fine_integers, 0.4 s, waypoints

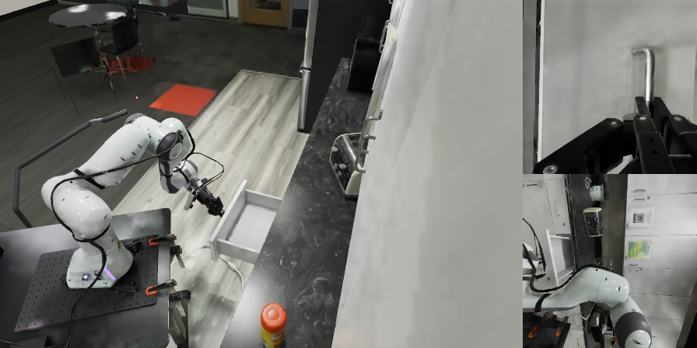R 441 257 -125, 57 -72 -39, -36 20 -91, 9. Camera 401 -735 1050, 16 72 -68, 98 -22 0
44109,25734,-12452,-9687,22052,-15467,929

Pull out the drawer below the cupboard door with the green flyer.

41484,27072,-12235,-9561,22245,-15286,27
